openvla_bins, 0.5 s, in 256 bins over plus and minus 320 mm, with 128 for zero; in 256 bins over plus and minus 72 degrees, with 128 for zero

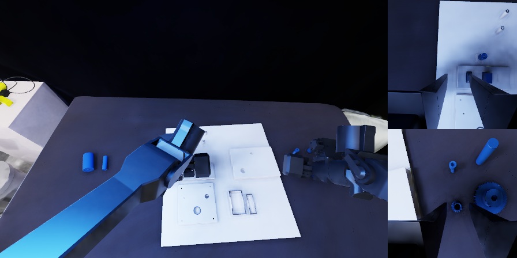R 354 127 519, 10 17 98, 98 17 -13, 35. L -53 114 498, -2 19 98, 100 -6 3, 33. Camera 548, -1 -55 -84

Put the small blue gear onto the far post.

128 128 128 128 128 128 102 127 128 129 128 128 128 98
